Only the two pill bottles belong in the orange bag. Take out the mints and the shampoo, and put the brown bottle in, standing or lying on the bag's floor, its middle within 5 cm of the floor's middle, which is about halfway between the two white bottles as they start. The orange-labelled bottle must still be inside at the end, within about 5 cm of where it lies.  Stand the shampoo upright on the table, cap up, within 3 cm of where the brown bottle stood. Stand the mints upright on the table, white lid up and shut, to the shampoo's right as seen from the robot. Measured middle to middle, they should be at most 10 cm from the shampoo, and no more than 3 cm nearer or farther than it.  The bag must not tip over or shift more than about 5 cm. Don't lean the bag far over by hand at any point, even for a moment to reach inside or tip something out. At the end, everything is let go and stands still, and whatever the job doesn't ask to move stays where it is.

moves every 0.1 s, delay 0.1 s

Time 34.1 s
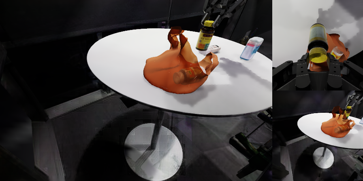C539 R567529382455584470554499416038

R466508466
R475505475
R488501488
R495500494
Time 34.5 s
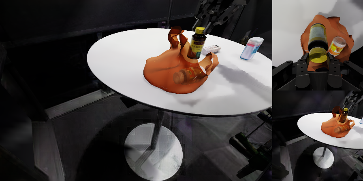C539 R555532371453584472551499414038

hold
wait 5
R494502494
R488506488
R480510479
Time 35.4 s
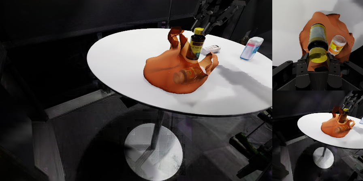C539 R554532369453584472551500414038

R477513475501499500490
R476513475
R478512478
R483512484
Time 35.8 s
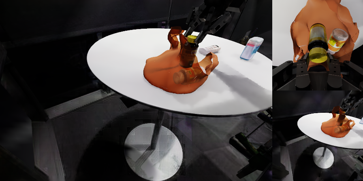C539 R546536360454584472552500414038

R488513488
R494511494
R498508497
R500505500500500499514
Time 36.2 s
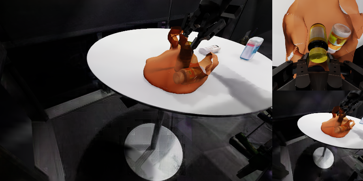C539 R542540356453584473552501414038

R500504500500500499514
R500503500499500499514
R500503500499500500509
R500503500
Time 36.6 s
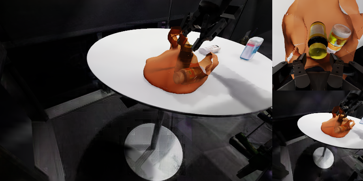C539 R542540356454585473552501414052

hold
hold
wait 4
R505490504
R511481507
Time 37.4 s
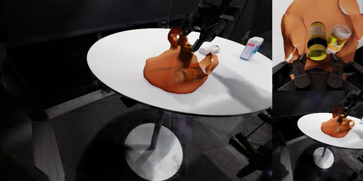C539 R542541356454584472552500414052

R522469518504500494500
R529464526508500487500
R532475537515500476508
R531490541519500469508
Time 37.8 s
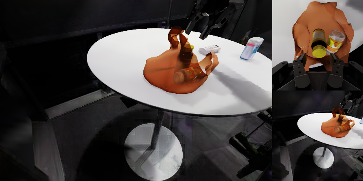C539 R550531363463590477552500414052

R528506544522500464507
R528510544521500464500
R527515543521500464500
R527516543521500464500
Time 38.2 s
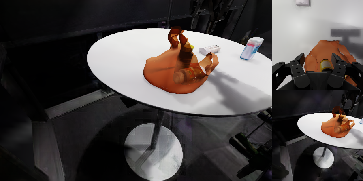C539 R561533379506600503551499414059

R526521543522500464500
R526525543521500464500
R526529540519500468500
R526531537517500471500
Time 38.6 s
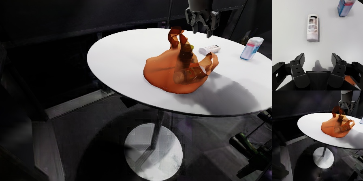C539 R571541395548583528551499414059

R522527526511500483500
R518522517505500491500
R509511506
R504506502
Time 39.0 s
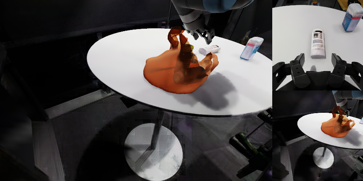C539 R578550404564567538551500414059

hold
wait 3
R507510504
R515519509
R524528515
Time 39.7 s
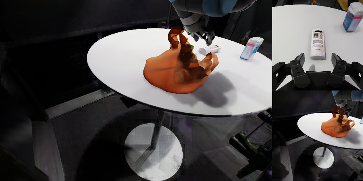C539 R580553405564567538551500414059

R528531516
R524526514
R518519509
R508509505
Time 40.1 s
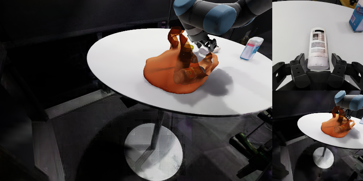C539 R589563411564567538551500414059

R504504501
hold
hold
hold
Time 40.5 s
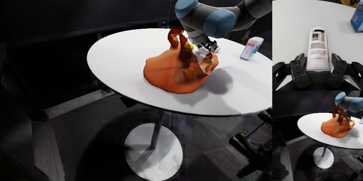C539 R590564411564567538551499414059

R499498500
R499498500500501500460
R499498500500501500460
R499498500501500501460
R499498500501500501460
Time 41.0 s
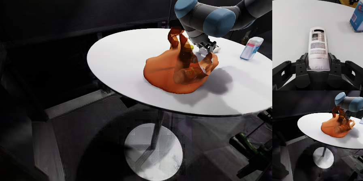C539 R590564411565567537550499413041

R499498500500500500460
R499498500500500500460
R499498501500500500460
hold
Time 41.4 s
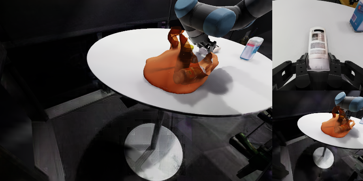C539 R590564411565567537550499414041

hold
hold
hold
R501489499499499502490
R503478498497499504490
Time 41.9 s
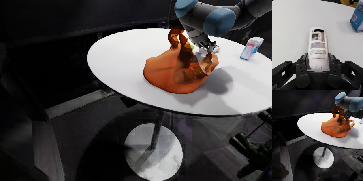C539 R590563411564567537550499413041

R509470491489496513490
R515469486482495521490
R520469481476493529490
R521470480474493530490
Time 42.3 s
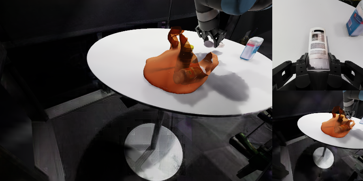C539 R593554408549583528555496417041

R522474479473492531490
R521477479473492531490
R521479479474493532490
R521479479474493532490
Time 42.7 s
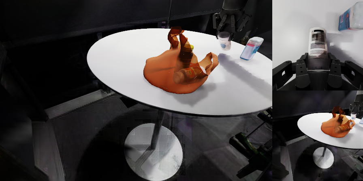C539 R601545400512599499565491425041

R521482480474493531490
R521485481474492531490
R521492482475493529490
R520495483477494528490
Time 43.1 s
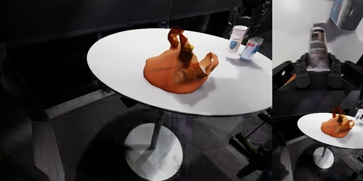C539 R608538392475590465575495434041

R513507489484496519490
R508517494491498511490
R503517498497499503490
R502508499
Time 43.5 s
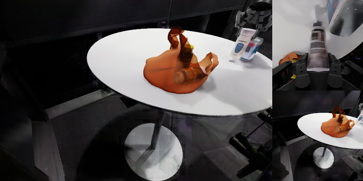C539 R612541388459575448579500439041

R501502500
R501502500
R501502501
R500502501
hold
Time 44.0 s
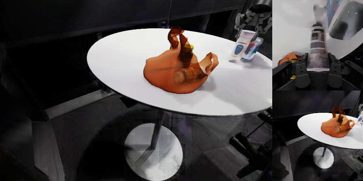C539 R613542388459575447579500439041

hold
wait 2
R500504500499501499490
R500508499499502499490
R500509499
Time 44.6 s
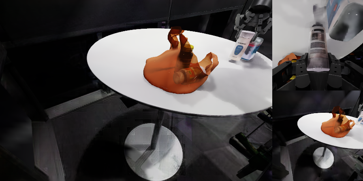C539 R613542388459574447579499438041

R499507499
R500503500500500499521
R500502500500500500521
R500501499500500500521
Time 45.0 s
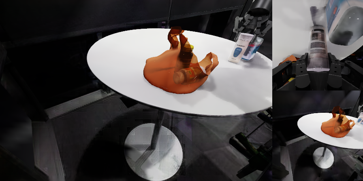C539 R613544388459575447578499437044

R499500500500500500514
hold
hold
hold
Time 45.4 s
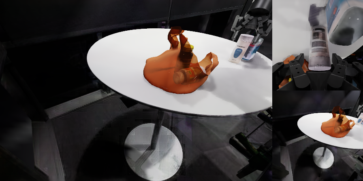C539 R613545388459574447578499437062

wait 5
R501491501502500499500
R503483503503500497500
R505465506508500494500
R506454508511500491500
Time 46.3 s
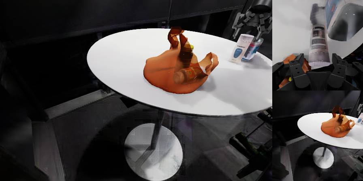C539 R613541389461577449578498437062

R506446508515500488500
R505447507517500487500
R503458505514500489500
R502469504511500492500
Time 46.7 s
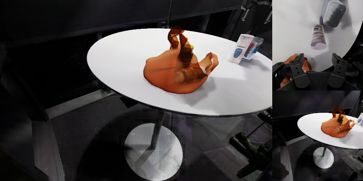C539 R615524391472589464578499437062

R501485502505500496500
R501492501503500498500
R500498500
hold
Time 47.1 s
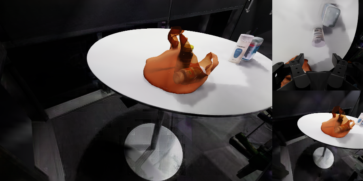C539 R616518392477593470578499437062

hold
hold
hold
hold
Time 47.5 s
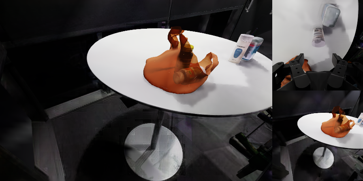C539 R616518392477593470578499437062

hold
hold
hold
hold
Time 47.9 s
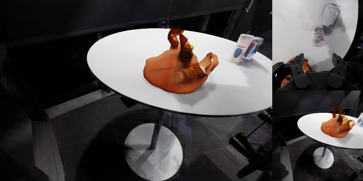C539 R615518392477593470578499437062

hold
hold
hold
hold
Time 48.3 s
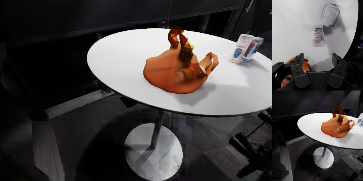C539 R615518392477593470578499437062

done
